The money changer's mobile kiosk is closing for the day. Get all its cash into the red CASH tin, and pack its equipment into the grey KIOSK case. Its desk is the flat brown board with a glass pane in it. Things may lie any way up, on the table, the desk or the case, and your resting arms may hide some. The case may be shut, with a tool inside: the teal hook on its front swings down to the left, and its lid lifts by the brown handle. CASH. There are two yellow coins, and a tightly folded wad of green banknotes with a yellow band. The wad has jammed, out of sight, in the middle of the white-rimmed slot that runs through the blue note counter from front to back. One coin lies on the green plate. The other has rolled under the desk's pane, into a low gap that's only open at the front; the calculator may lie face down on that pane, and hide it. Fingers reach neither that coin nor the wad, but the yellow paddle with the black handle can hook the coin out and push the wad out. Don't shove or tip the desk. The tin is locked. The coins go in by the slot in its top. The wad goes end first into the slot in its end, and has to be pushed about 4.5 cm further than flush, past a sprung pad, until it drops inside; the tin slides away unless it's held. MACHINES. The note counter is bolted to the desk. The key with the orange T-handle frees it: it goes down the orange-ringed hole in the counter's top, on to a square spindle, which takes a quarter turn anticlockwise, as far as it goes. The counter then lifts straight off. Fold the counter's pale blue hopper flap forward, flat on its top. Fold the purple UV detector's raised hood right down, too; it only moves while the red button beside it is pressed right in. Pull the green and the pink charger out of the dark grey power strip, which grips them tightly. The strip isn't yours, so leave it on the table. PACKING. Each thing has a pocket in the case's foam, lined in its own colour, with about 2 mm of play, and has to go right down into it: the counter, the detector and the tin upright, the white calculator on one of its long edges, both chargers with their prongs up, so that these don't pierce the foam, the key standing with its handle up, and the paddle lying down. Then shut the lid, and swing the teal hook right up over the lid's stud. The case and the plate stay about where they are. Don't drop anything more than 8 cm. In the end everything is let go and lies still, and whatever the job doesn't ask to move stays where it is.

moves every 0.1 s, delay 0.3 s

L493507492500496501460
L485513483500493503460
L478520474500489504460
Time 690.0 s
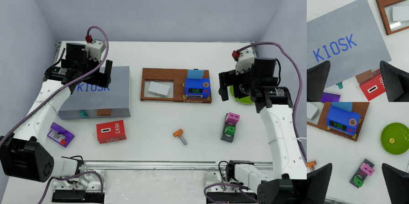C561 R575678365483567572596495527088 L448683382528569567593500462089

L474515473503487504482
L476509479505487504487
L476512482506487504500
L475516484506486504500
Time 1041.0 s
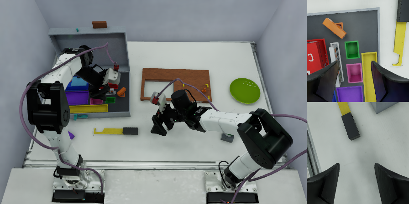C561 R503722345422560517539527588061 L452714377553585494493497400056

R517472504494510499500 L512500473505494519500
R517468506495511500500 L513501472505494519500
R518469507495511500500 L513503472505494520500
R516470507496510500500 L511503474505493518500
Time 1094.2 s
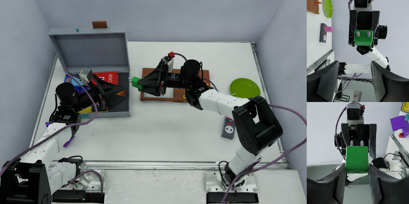C561 R487673364401502517501600494036 L474674357587506550504400506056

R495503492501493504490 L499492509504504499500
R495503492501494504490 L500491510505504500500
R495502492501494504490 L499491511505503500500
R496500493501495503490 L500490507505502500500
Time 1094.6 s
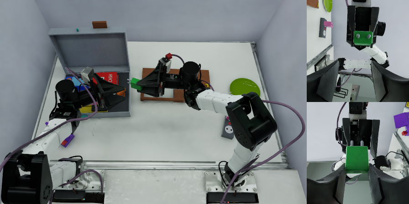C561 R486675364401497512496600494036 L474676359589507546503400509056

R497499493501497502490 L500490505506502500500
R497497494501498502490 L501489503506502500500
R497497495 L501489503506501500500
R497498495 L501489504505501500500
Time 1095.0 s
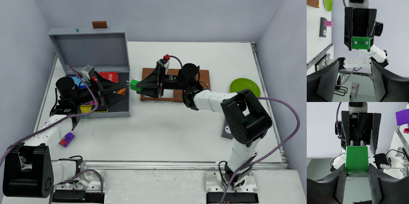C561 R486676363401495509494600494036 L474676360589507544503400509056

R497499495 L501490504505501500500
R497500496 L501491504505501500500
R498501498 L500495502503501500500
hold
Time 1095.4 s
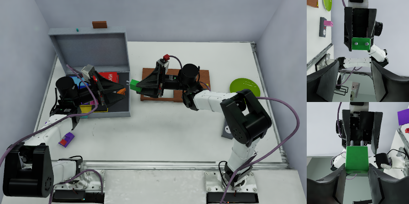C561 R485675363401493508493600495036 L474675361590506544503400507056

hold
hold
hold
hold
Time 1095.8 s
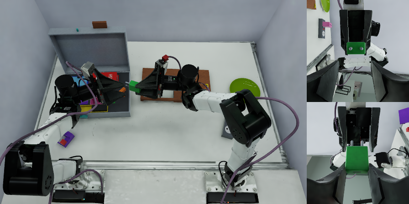C561 R485675362401493507493600495036 L474673361590505543503400504056

hold
L503500501
L506499502500500501500
L510499505501501501500
L513500507
L516503507
L515503507
L511500506
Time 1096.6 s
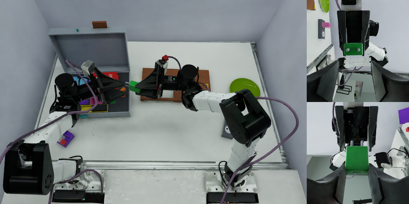C561 R485675362401493507493600495036 L475672362591504541504400503056

L509499507
L509499507
L511500507
L509500505
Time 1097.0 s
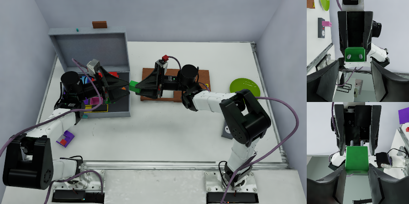C561 R485675362401493507493600495036 L479673363591505541504400503056

L509499505
L509499505
L508499505
L506499504
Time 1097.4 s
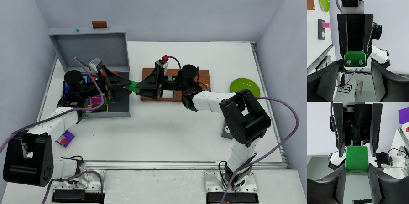C561 R485675362401493507493600495036 L481674364591505541504400503056

L503499503
L503498502
L503498501
L503499501500498500467
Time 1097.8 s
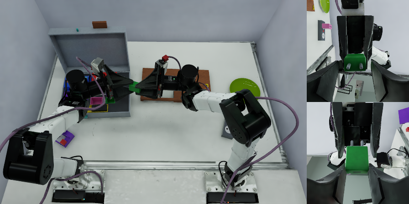C561 R485675362401493507493600495036 L482674365591505541505400503056

L503499501500499500467
L502499501500499500476
L501498500500499500488
L501498500500499500488
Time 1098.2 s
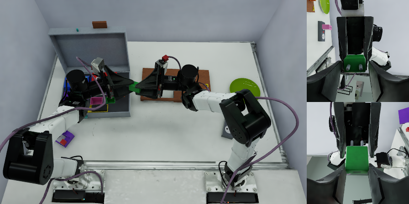C561 R485675362401493507493600495036 L482674365591505542505400503036

L501498500500499500488
hold
hold
hold
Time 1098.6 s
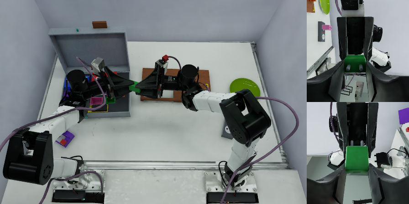C561 R485675362401493508493600495036 L482674366591505542505400503036

hold
hold
hold
hold
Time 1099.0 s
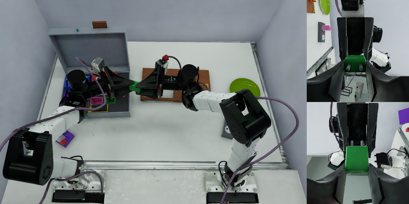C561 R485675362401493508492600495036 L483674366590506543505400503036

hold
R500500499500499500519
R500500499500499500519
R500500499500500500517
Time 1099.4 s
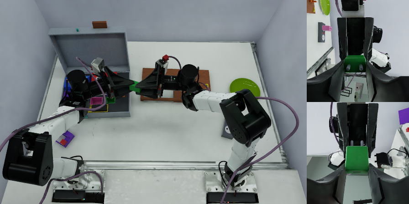C561 R485675362401493508492600495036 L483674366590506543505400503036

L498500500
R501500502 L498502500
R502500502 L498502501
R502500502 L498502501
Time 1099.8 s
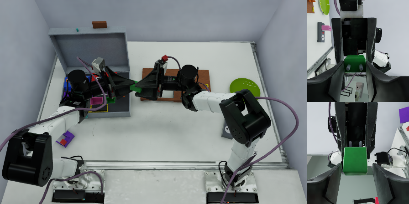C561 R484675361400493507493600495053 L483673365590505543505400503036

R504500502 L498502500
R507501502 L499501500
R515501502
R522501500
R532499500503501496500
R538496498506502493500
R539495495511502487500 L495502496500500505490
R536495491514502483500 L491505491500499510490
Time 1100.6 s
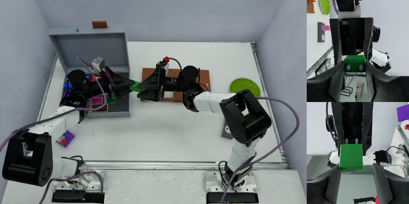C561 R488677361400494507494600494054 L483673365590506543505400502036

R532499489515501479500 L486510488501498517490
R531503489515501477500 L483514488502497523490
R531505491515502476500 L482525495501496527490
R533507491514503475500 L480537501498495530490
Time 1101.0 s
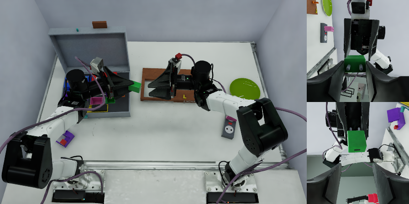C561 R499675360401506511506600505054 L481673364589509544510401500036

R535508491514504474500 L479545505497495531490
R536507491514504474500 L477547506496494532490
R537506490515504474500 L476547506497495532490
R537506490515503474500 L476546506497495532490
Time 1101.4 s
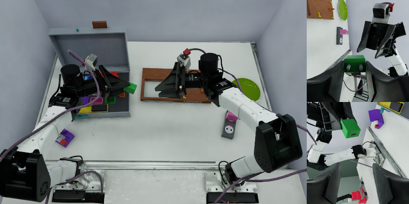C561 R507674358404525515527594518054 L476675365583525549532405494036

R538504490515503474500 L475544506498495532490
R538502491516504474500 L475542506499495532490
R539501491516504474500 L475540506500495532490
R539501491516504474500 L476538505500496532490
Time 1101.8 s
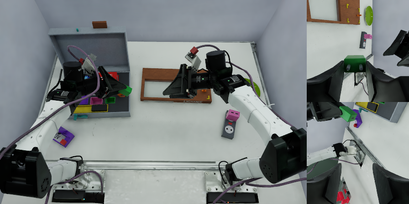C561 R516675356413543523549582529054 L470685369571545554556417496036

R539499492516504475500 L476536506500496532490
R539499492516504475500 L475534507500496532490
R539498492516504475500 L474534507500496533490
R538496493517504475500 L473533507500496533490
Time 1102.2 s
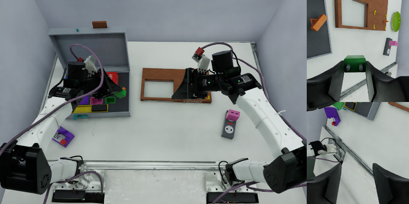C561 R525675353426558533567564537054 L464694372553560560576435497036

R537495493517503475500 L472534512501495533490
R536495493517503475500 L471535517501495533490
R528495496513503481500 L478526513501496525490
R526494497512503483500 L481522516502497521490
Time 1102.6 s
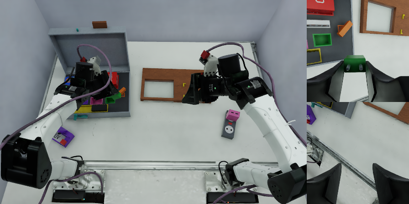C561 R535676351442568544580542542054 L458703375533570563591458499036

R524495498511503484500 L485516518503498517490
R523495498510503485500 L487517519503498516490
R519494498509502488500 L491515515502499514490
R519495498508502489500 L494512511503500511490
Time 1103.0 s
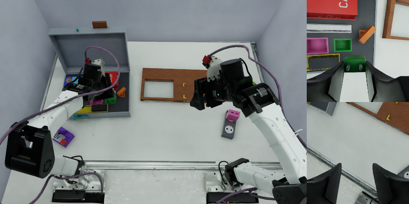C561 R542675349455572553587522544054 L453711379517575564597476503036

R518497498507502489500 L496509508503500508490
R516498497506502490500 L497510506502500506490
R515498496506502490500 L498514502500500506490
R512500497504502493500 L498517498499501506490
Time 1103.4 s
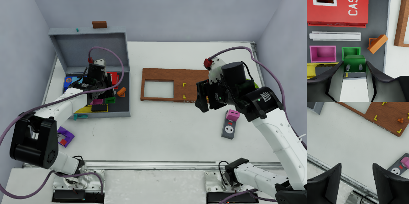C561 R546674348462572559589511544054 L451715384510575566599484504036

R509501498502501495500 L498519495498501505490
R507501499501501496500 L498520493497501505490
R505501499501501497500 L498518493497501505490
R505501499 L498515493497501505490
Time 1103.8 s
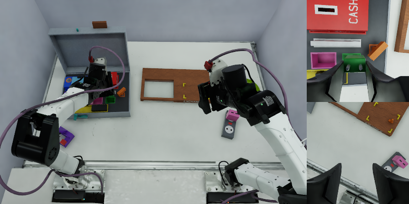C561 R549673348467571562590503544054 L451716386509573567599485503036

R504501499 L498513493497501505490
R503501498 L498512493497501505490
R502500498 L498513492497501505490
L497512492497501505490
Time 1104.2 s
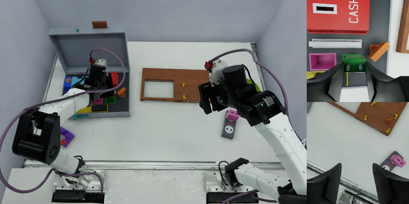C561 R549673348469572563590502543054 L451717386509573567599485503036

L498511492497500504490
L498507495498500503490
L498503497
L499502498
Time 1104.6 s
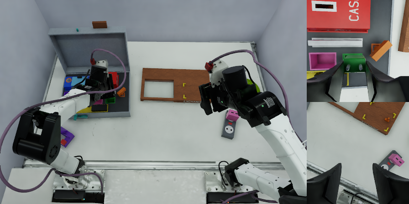C561 R550673347470572563590500543054 L451720385507575566599488503036

L499501499
hold
hold
hold
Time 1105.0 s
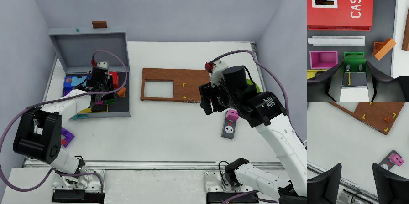C561 R550673347470572563590500543054 L450720384506575566599490503036

L500503499498500498490
L501506500497500498490
L501508500497500498490
L502508500497501497490
L502505500499501497490
L502503501500501497490
L501502501
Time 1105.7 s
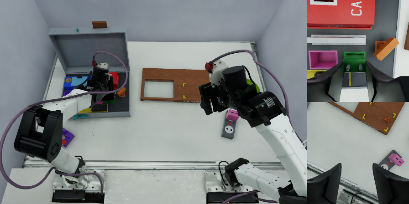C561 R550673347470572563590500543054 L450723384505577564599491503036

L501502503
L500501503
L500501503
L498500504
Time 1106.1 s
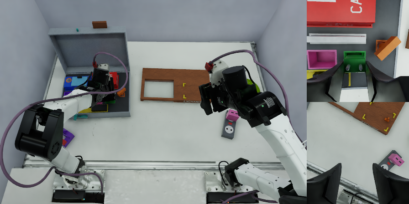C561 R550673347470572563590500543054 L451724384506577564599490503036

L496500505
L495500505
L495499506
L497499505
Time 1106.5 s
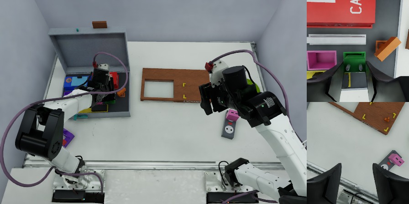C561 R550673347470572563590500543054 L450724384506577564599490503036

L497500505
L498501504502500500490
L499502503503500501490
L501503501505500503490
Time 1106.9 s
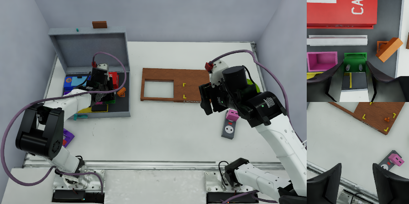C561 R550673347470572563590500543054 L450725384508577563599489502036

L502503499506499505490
L500502499506499506490
L500500500506499505490
L500499500505499504490
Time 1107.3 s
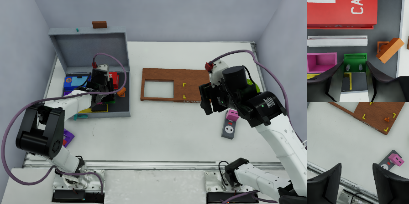C561 R550673347470572563590500543054 L450726384507576565600490501036

L500498500504499503490
L500497501503499502490
L500496501
L500496501
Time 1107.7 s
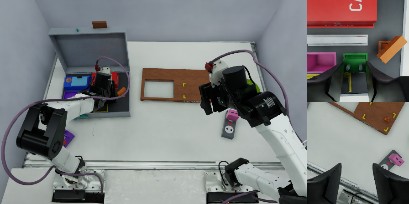C561 R550673347470572563590500543054 L451728384503573568600495501036

L500496501
L500496501
L500496501
L500496501
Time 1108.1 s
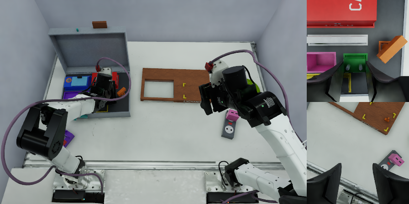C561 R550673347470572563590500543054 L451728384502573568600496502036

L500497501
L500497501
L500497501
L500497501
L500497501
hold
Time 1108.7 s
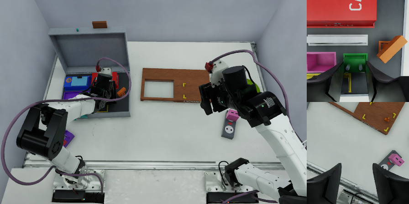C561 R550673347470572563590500543054 L451727384502573569600496502036

hold
hold
hold
R509497511497505500519 L500503500
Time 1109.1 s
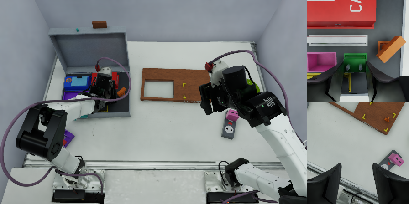C561 R550673347470572563590500543054 L451727384502572569600496502036

R519494521495509500519 L501506500501500501490
R527489531493514500514 L501508500
R531487536492516501500 L501509500
R528488530492514501500 L501509501
R528488526492513501500 L502508501
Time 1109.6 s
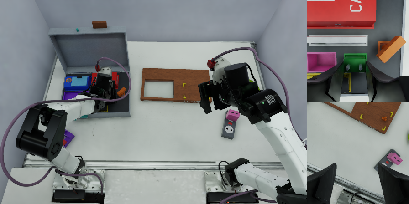C561 R555672352475574563594501535073 L451727383501572570600496502036

R529485524492514501500 L501508500
R528485524492514502500 L501508500
R530488525491515502500 L501508500
R531492524490516502500 L501508500
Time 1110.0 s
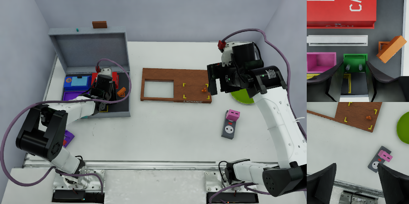C561 R563670363485579559598503520073 L451727384501571571600497502036

R528492520490516502500 L501508500
R532502514489517502500 L501507499499501501514
R536513506486519502500 L501505499499501501512
R532515498488517502500 L501502499500500501511
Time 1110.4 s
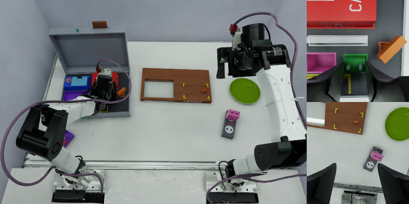C561 R572666374493583555600505506073 L451728384501571571600497502036

R531520494488516502500 L501500499
R529523490489515502500 L500498497
R531527488489516502500 L499497497
R535536488486517502500 L499491495
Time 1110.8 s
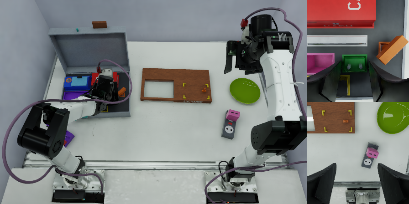C561 R581671377498589546599506491073 L451729384501571571600497502047

R535539489486517502500 L499486492
R534537491487516501500 L499481490
R534537491488516501500 L505475486500501499500
R533535492489516500500 L510473483501502499500
